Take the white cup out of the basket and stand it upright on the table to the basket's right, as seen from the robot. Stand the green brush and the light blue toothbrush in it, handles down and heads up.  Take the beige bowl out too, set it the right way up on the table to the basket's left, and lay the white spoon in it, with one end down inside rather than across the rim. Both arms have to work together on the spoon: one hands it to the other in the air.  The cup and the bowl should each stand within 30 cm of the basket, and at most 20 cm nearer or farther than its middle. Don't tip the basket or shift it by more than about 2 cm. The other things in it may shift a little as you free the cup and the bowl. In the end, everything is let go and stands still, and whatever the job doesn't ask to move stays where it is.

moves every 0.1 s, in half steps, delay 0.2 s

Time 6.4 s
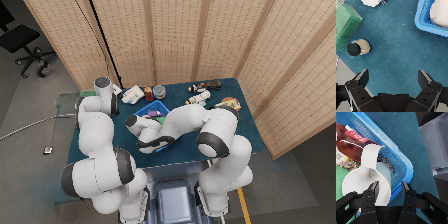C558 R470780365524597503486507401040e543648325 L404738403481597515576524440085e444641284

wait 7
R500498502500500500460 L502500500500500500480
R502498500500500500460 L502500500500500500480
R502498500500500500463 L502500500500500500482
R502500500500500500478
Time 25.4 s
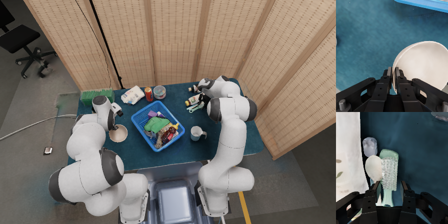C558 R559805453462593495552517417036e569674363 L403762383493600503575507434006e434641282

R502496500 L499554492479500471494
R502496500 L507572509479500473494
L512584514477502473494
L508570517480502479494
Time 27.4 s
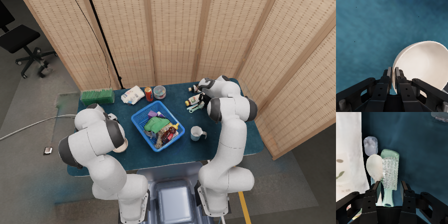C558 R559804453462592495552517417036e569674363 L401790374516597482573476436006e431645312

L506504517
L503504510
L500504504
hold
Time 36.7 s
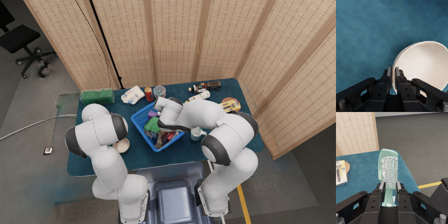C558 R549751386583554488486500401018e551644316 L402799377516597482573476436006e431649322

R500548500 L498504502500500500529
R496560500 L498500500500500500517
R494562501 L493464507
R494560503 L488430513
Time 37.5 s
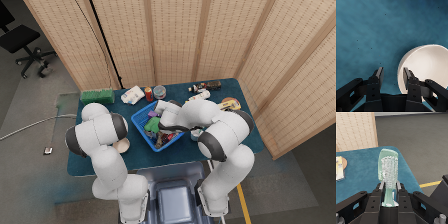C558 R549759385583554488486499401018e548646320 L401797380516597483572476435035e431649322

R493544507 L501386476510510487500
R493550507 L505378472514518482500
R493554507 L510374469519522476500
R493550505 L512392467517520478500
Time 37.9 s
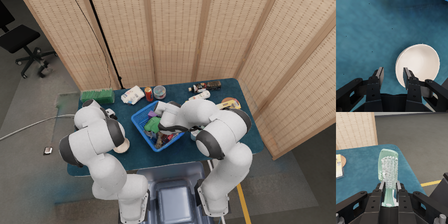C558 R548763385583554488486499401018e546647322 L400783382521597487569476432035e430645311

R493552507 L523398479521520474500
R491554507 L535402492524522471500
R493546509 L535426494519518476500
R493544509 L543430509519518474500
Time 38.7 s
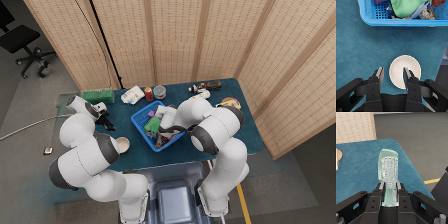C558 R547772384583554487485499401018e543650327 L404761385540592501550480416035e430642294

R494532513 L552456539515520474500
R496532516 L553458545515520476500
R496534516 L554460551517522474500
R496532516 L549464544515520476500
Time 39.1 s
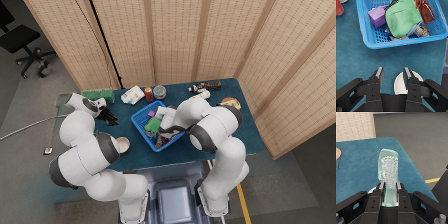C558 R547775384583555487485498401018e542651329 L412754393552585508539485409035e430642296

R496528516 L549462546515522476500
R496522516 L547460546515522476500
R496518516 L545460544515522476500
R496516516 L531468526508516483500
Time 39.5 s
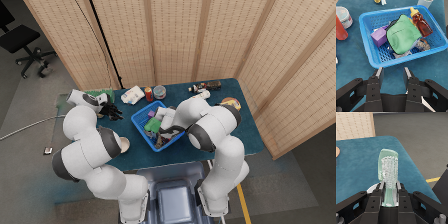C558 R547777384583555486485498401018e541651330 L419750401560579511530490405035e430643301

R498514516 L526472519506514485500
R499510512 L524472515506512487500
R501506508 L525470513506512487500
L525472511506512487500
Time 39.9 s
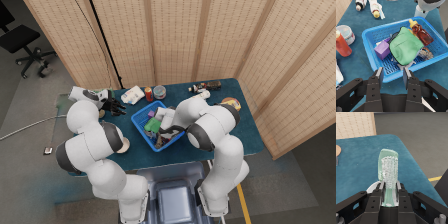C558 R547779385583555488486499401018e540652331 L424746408568572511521495402035e430644307

L521474507503510488500
L520476504503508490500
R500496498 L518478502501508490500
R500496498 L520476502501508490500
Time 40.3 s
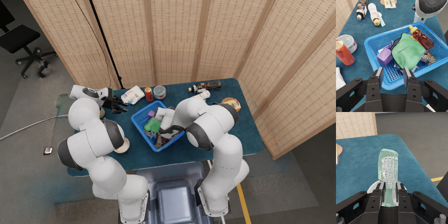C558 R547780386583555488486500401018e539653332 L426744412572568512517499402035e431645310

R500496498 L520476502501510490500
R500496498 L516478498501508492500
R500496498 L513482494499506494500
R500496498 L511482489499504496500
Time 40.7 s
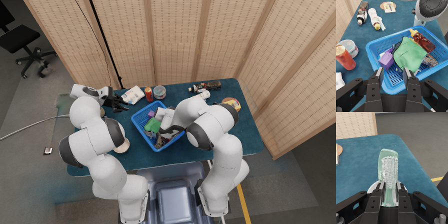C558 R547780386583555488486500401018e539653332 L428743414574566512515500401035e431645312

R500496498 L510482487499504496500
R500496498 L510482487499504496500
R500496498 L510482487499504496500
R500496498 L507482489
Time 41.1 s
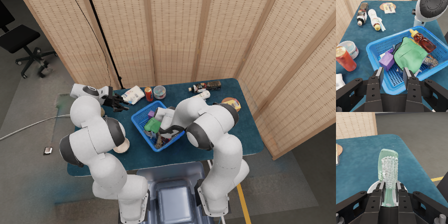C558 R547780386583555488486500401018e539653332 L428743415575566512514501401035e431646313

R500496498 L505486491
R500496498 L503490492
R500496498 L501492492
R500496498 L501494494
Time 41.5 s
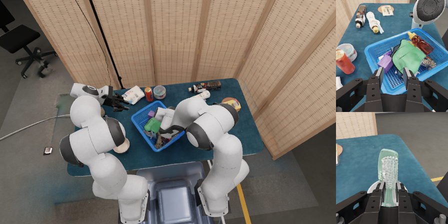C558 R547780386583555488486500401018e540653332 L429741414576564510513500401035e431646313

R500498496 L501496494
R500498496 L501500494
R500500496 L501502494
R502500496 L501504494
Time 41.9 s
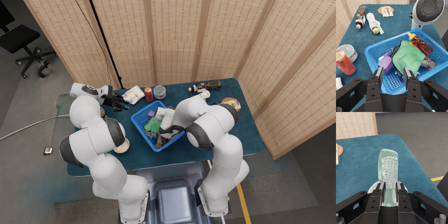C558 R546780387583555489486500401018e540653332 L429740414576564510513501401035e431645313

R502500496 L501504494
R502500496 L501504494
L501504494
L500502496
hold
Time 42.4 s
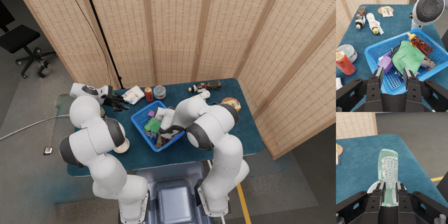C558 R546780386583555489486500401018e540653332 L429740414576564510513501401035e431645313

hold
hold
hold
hold
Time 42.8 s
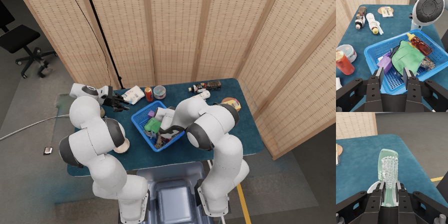C558 R547780386583555489486500401018e540653332 L430740413576564510513500401035e431645312

hold
hold
R500500500500500500514
R500500500500500500512
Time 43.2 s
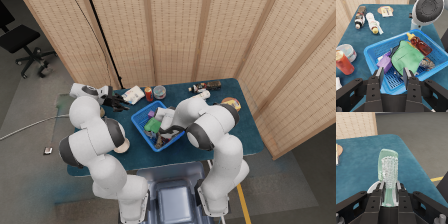C558 R547780386583555489486500401018e540653332 L430740413576564510513500401035e431645312

R500500500500500500512
hold
hold
hold
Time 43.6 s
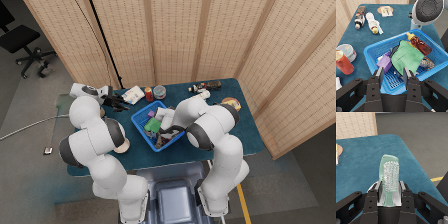C558 R547780386583555489486500401030e540652332 L429740413576564510513500401035e431645312

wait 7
R475484503
R451468506
R420448528500496504500
R393434551497492510500
R406448593493480523500
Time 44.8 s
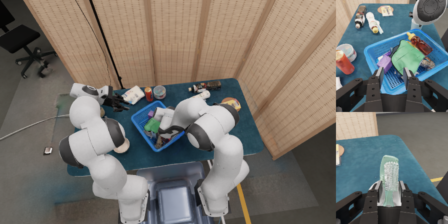C558 R544778387583555490487501401030e540652331 L430741413576564510513500401035e431645312

R432466627488472533500
R461486650487466539500
R483498667487462541500
R492504674489458543500
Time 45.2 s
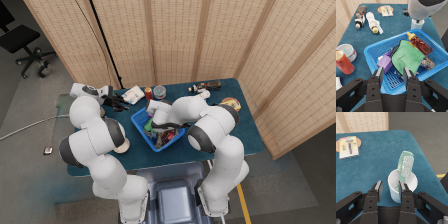C558 R532770397579561497496499400030e540652330 L430741413576564510513500401035e431645312

R491506674489456543500
R484524665491454543500
R479544657491454543500
R472594626489454543500
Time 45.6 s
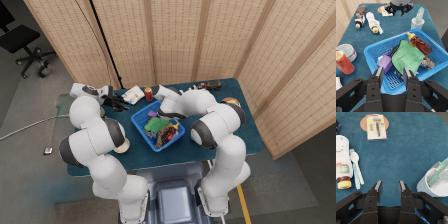C558 R530768420562578507517495402030e544651332 L430741413576564510513500401035e431645312

R470638599487456543500
R479654570488468533500
R490654549489478523500
R494624533492488513500
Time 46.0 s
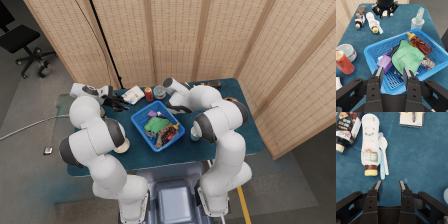C558 R529776441538591518544500410030e548654339 L430741413576564510513500401035e431645312

R492592529495494507500
R491554527
R489530527
R491518525
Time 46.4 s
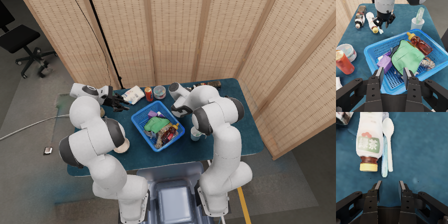C558 R530792443531594517549500413030e548661348 L430741413576564510513500401035e431645312

R493516523
R493518521
R494520519
R494520517
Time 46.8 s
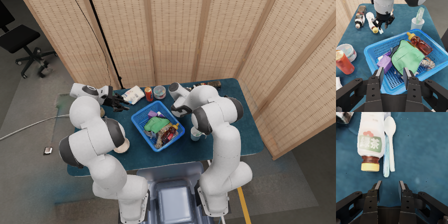C558 R529793444530594517549500413030e548661349 L430741413576564510513500401035e431645312

R496520514
R497514508
R498506504
hold
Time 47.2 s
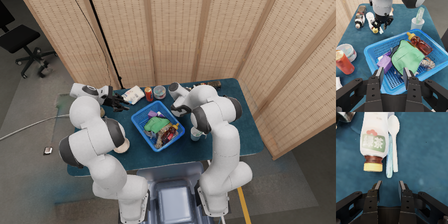C558 R529795446530594517550500413030e547663351 L430741413576564510513500401035e431645312

R498494498
R499492496
R501494494
R501494494
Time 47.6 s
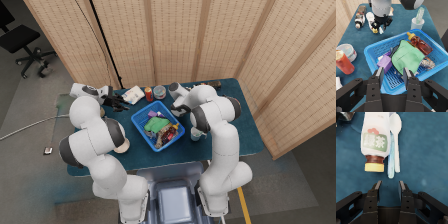C558 R529796447529594517550500413030e547664352 L429741413576564510513500401035e431645312

R503494494
R503494494
R503494494
R503494494
R504512499505502489494
R508526501510504481494
R508534503513506475495
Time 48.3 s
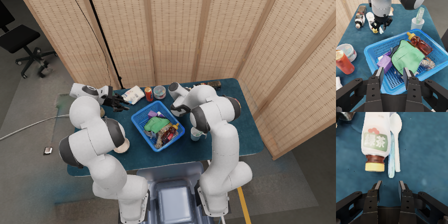C558 R528796447529594517550500413030e547664352 L429741413576564510513500401035e431645312

R507544505511506479500
R509546509508504485500
R514542516505502489500
R517536522505502493500
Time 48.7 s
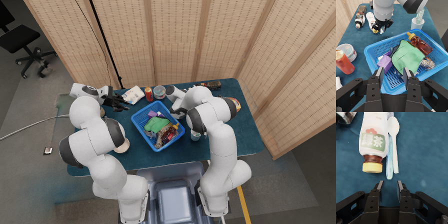C558 R529798446537591520549500413024e543666352 L429741413576564510513500401035e431645312

R513532526507502493500
R509530525507502495500
R507532525506502497500
R503532523506502497500
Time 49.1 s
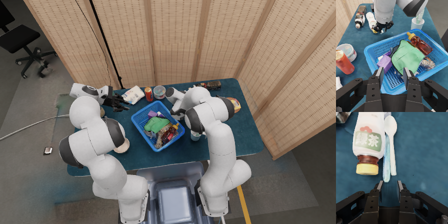C558 R531802446540590520548498412024e541667353 L429741413576564510513500401035e431645312

R501528522506500497500
R499524522506500497500
R500520520506500497500
R498518520506500499500
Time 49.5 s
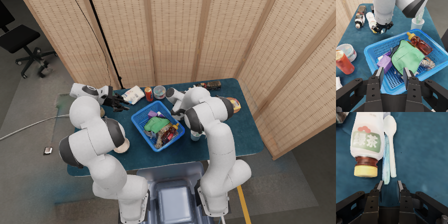C558 R532803446540589520548498412024e541669354 L429741413576564510513500401035e431645312

R498518520506500499500
R498518516
R501516512
R501510508
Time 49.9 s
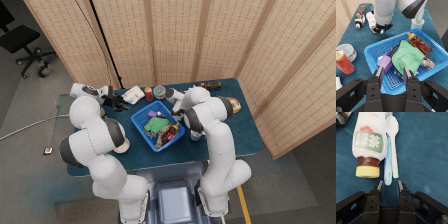C558 R532804447541589521548499412024e541669355 L429741413576564510513500401035e431645312

R501502504
R502496502
R502494498
R502496496
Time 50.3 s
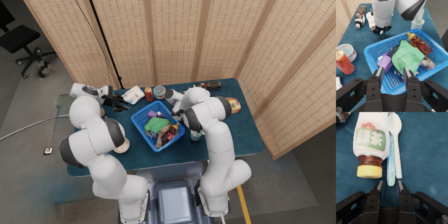C558 R532806449541588522548500412024e540671357 L429741413576564510513500401035e431645312

R500496496
R499496494
R497496494
R497496494
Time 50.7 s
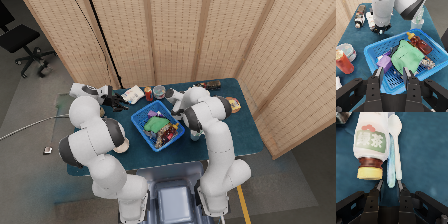C558 R532806449541588522547500412024e540671357 L429741413576564510513500401035e431645312

R499496494
R500496496
R502496496
R502496496
R502496496500500500476
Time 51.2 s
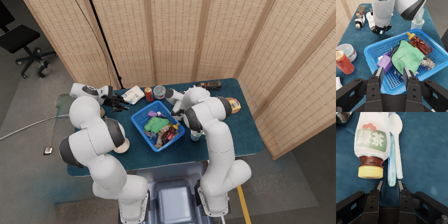C558 R532806449541588522548500412024e540671357 L429741413576564510513500401035e431645312

R500496496500500500476
R500496496500500500479
R501496494500500500490
R501498494500500498489
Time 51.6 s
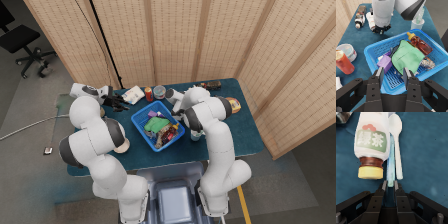C558 R532806449541588522548500412011e540671357 L429741413576564510513500401035e431645312

R500498496500500498489
hold
hold
hold
